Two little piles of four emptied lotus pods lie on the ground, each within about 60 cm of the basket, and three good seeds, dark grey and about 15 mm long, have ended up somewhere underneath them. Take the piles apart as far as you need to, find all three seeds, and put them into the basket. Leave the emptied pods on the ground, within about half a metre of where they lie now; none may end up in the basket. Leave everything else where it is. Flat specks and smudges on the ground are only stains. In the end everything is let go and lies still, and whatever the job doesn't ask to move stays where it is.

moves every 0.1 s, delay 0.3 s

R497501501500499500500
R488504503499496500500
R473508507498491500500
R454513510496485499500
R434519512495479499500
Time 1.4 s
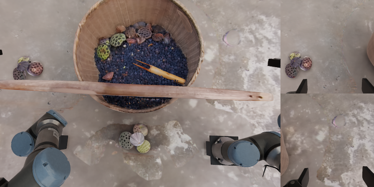C577 R636677320505588547600498494087 L341675336502587548600501495087

R415524511494473498500
R397529506493467497500
R382534499492462497500
R369537487491458496500
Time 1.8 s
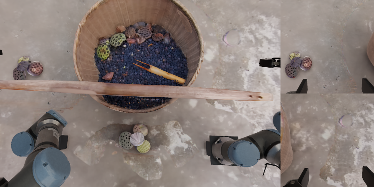C577 R626680322500589545600497504087 L341675336502587548600501495087

R397530486493467497500
R391532475492464496500
R386534462492462495500
R375539445492456493500
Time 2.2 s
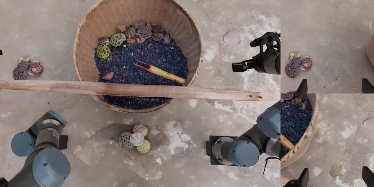C577 R599687323490592538594496534087 L341675336502587548600501495087

R400532452494465494500
R399534438494462494500
R401536425494460493500
R423528438495468494500
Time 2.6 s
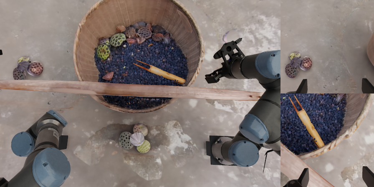C577 R572695315484595527579496561087 L341675336502587548600501495087

R422531424495465493500
R425533413495463493500
R426536399495459492500
R444529417496467493500
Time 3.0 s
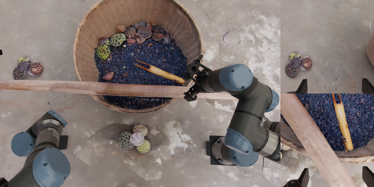C577 R549703300482597517556496583087 L341675336502587548600501495087

R451529412496467493500
R459528410497468493500
R464528407497467493500
R471527408498468493500
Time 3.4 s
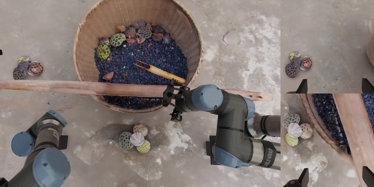C577 R532711280484598508528497596087 L341675336502587548600501495087

R478524416498471494500
R485520430499477495500
R491515448499483496500
R495510467499489497500
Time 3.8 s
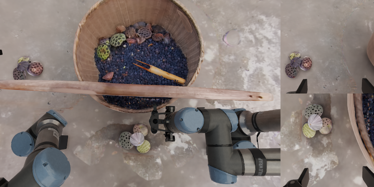C577 R523717258489599502502498600087 L341675336502587548600501495087

R497506481499494498500
R499503490500497499500
R499502495
R500501497
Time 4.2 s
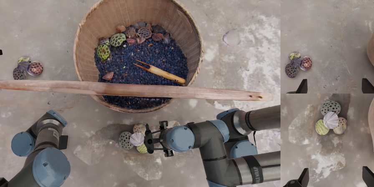C577 R520721245492600499486499599087 L341675336502587548600501495087

hold
hold
hold
hold
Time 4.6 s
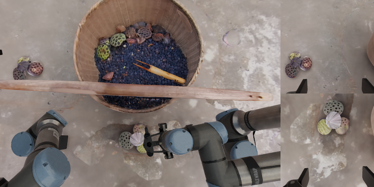C577 R520722243493600499484500599087 L341675336502587548600501495087

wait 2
R495504500
R483517499
R467537498500501499500
R450562497500502498500
R438588497500503497500
R433611499500503496500
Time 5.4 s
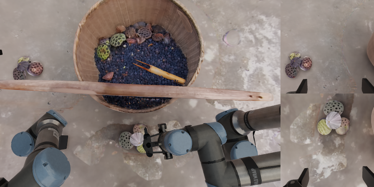C577 R519723242493600499484499599087 L341675336502587548600501495087

R448592500500502497500
R453605502500503497500
R461614505500503497500
R468625507500503497500
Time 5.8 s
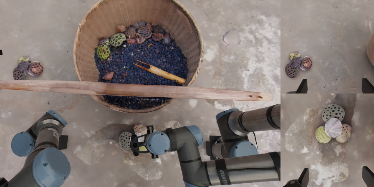C577 R505742242495600500486499599087 L341675336502587548600501495087

R478600506500503497500
R486597507500503497500
R493584507500502498500
R497569507
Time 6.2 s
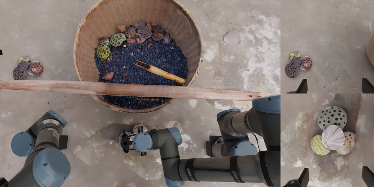C577 R495768242498600500488500599087 L341675336502587548600501495087

R499548505
R500530504
R500516502
R500508501
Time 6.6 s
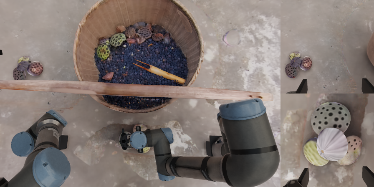C577 R492789244500600500490500599087 L341675336502587548600501495087

R500504501
hold
hold
hold
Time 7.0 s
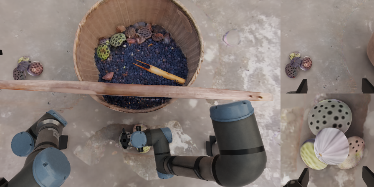C577 R492794244500600500490500600087 L341675336502587548600501495087

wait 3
L497502502
L488507509498502501500
L474516519496503502500
L457528531493506504500
L440541543490508506500
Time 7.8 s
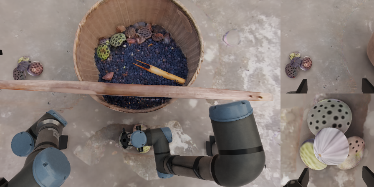C577 R492794245500600500490500600087 L341675336502587548600501495087

L426558554487511507500
L415577562484513508500
L432565550487511506500
L428580553486513506500
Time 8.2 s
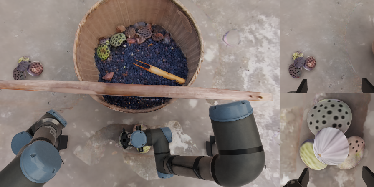C577 R492795245500600500490500600087 L332681342502590544599503490087

L425597554484514507500
L441581543487512505500
L436601546485514506500
L436619545484516506500
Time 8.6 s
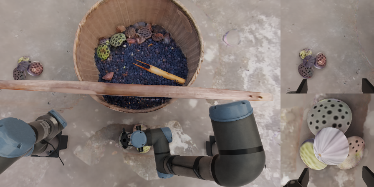C577 R492794245500600500490500600087 L314698356500595532598507480087

L450598535487513505500
L449616534485515505500
L452629530484516504500
L463605522487513503500
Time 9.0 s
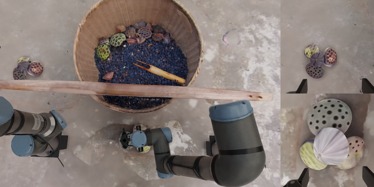C577 R492794245500600500490500600087 L298722367499598520594508468087

L465618518486514503500
L470622513486515503500
L474628509486515503500
L481600505489512502500
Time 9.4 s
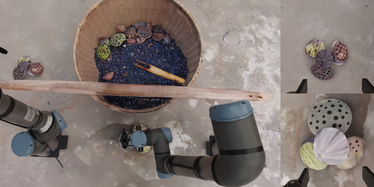C577 R492794245500600500490500600087 L287750374497600509589507456087

L486593501490511502500
L490578499491509501500
L493562498493507501500
L496543499495505501500
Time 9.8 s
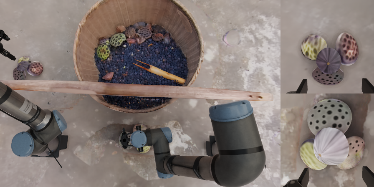C577 R492794245500600500490500600087 L280778377495600498584503445087

L498526499497503500500
L499514500
L499507500
L499503501
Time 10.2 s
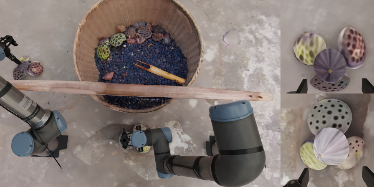C577 R492794245500600500490500600087 L278793376494600492580500440087

hold
hold
hold
hold
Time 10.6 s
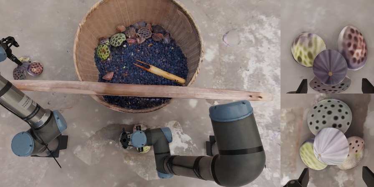C577 R492794245500600500490500600087 L278796376494599491579499439087

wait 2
R503504500500500499460 L503503504501500500460
R506507500500500499460 L506506509501500500460
R509511500500500499460 L508509513501500500460
R512514500 L510510517
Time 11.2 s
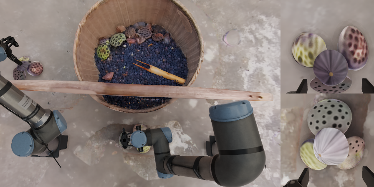C577 R492794245500600500490500600087 L278796377494599491579499439087

R514516500500500500460 L510511518501500500460
R514517500500500500460 L510512519501500499460
R515517500500500500460 L511512520501500499460
R514515500500500500460 L510511518501500499460
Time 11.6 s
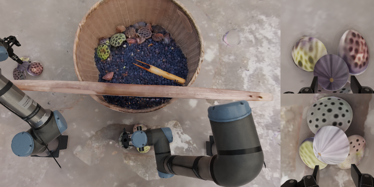C577 R493796245500600500490500600051 L279797379494599492579500439052

R514516501500500500467 L509513516501500500467
R515517501500500499482 L509514514501500500482
R516518502500500499492 L508516513500500500492
R517519502500500499493 L508518512500500500493
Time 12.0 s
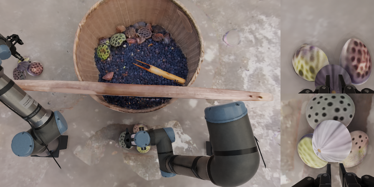C577 R497800245500600500490500600013 L282800383495600492579500439012

R518520502 L508518512
R518520502 L508518511
R513521502 L505519508
R508522501 L503520504
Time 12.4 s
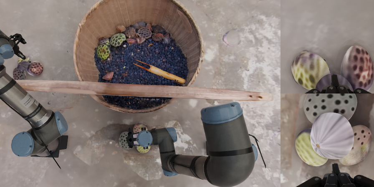C577 R500804245500600500490500600000 L284804387495600493579500439000

R503523500 L501521501
R500524500 L500521499
R494519499 L496516495498500499500
R487513498 L493511490497500498500
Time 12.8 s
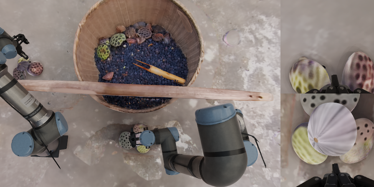C577 R503809245500600500490500600000 L285809388495600492579500439000

R482507497 L490506486495500498500
R479504497 L488503484494499498500
R478502497 L488501483493499498500
R480501497 L489500484494499499500
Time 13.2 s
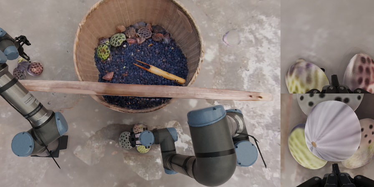C577 R501813245500600500490500600000 L285813388495600491579498439000

R480501497 L488500483494500498500
R480501497 L488500482495500497500
R479501497 L487500481495500496500
R478501497 L486500480495499495500
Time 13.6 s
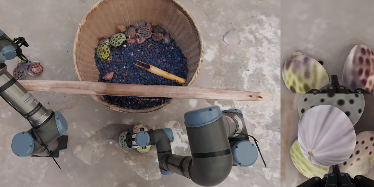C577 R496814244500600500490500600000 L282813384497599486579494440000

R477501497 L485499480495499495500
R481501498 L488499484496499496500
R485504498 L490504487498499494500
R488507499 L492508489500499493500
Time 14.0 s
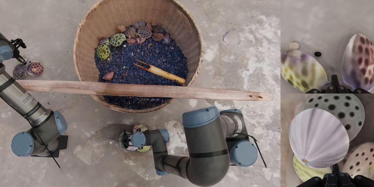C577 R491814244500600500490500600000 L279813379500598482579489440000

R490511499 L493513490504499488500
R491515499 L494516491507498484500
R492518499 L494518492507498485500
R491520499 L494520492506498486500
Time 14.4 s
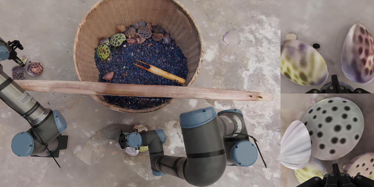C577 R486814243500600500490500600000 L276814376505598480579484441000

R491522499 L494521492505499489500
R492520499 L495519493503499492500
R489515499 L493514490503499495500
R485510499 L491509488503500498500
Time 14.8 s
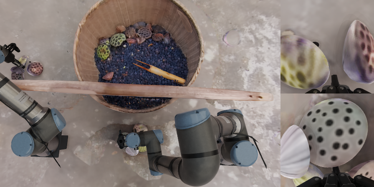C577 R484818243500600500490500600000 L275818374517597485577478441000

R481506498 L488505485503500501500
R479503498 L488504482503500502500
R478502498 L486502481503500503500
R477502498 L485500481503500504500
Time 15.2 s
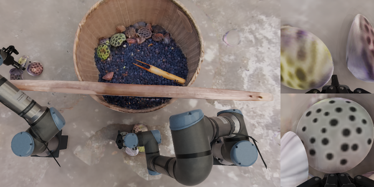C577 R481822242500600500490500600000 L273821372521597487577475441000

R477502498 L485500481503500504500
R482502498 L488499485502500503500
R482501498 L488499485502499502500
R482501498 L488499485
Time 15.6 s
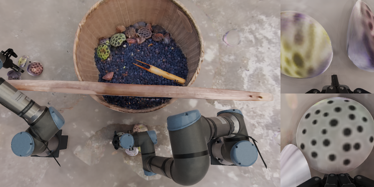C577 R476822242500600500490500600000 L270822368519598490577478440000

R480501498 L487499483
R479501498 L486499482501500501500
R478501498 L485499481
R477501498 L485499481501500502500
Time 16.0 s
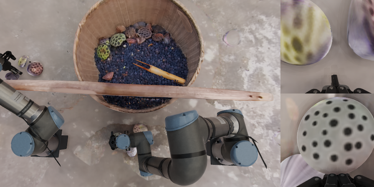C577 R471822241500600500490500600000 L267822364518598491577481440000

R477501498 L484499481
R482501498 L488499485
R494501500500501500500 L495498494
R505501502500502500500 L502498502
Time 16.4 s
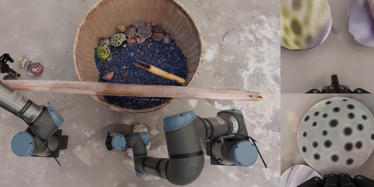C577 R465822240500600500490500600000 L264823360517598492578482440000

R515501504 L508498509500500499500
R521501505500503500500 L512498514
R523499505500503500500 L515498517499500498500
R524499506500504500500 L515498518
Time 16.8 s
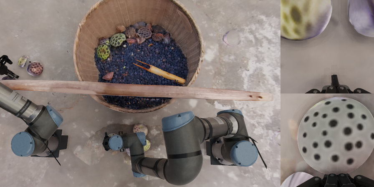C577 R463823240500600500491500600000 L262823358516598492578482440000

R525499506500504500500 L516499518
R525499506500504500500 L516500518499500498500
R519499505 L513500514
R519499505 L513500515498500498500
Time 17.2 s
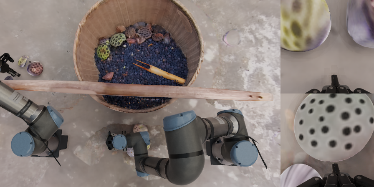C577 R468823241500600500493500600000 L265822361517598492578481440000

R520499505501502500500 L513500515497500498500
R522499505501503500500 L514500516497500497500
R523499505502503500500 L515500517496500497500
R524498505502503500500 L516500518496500497500
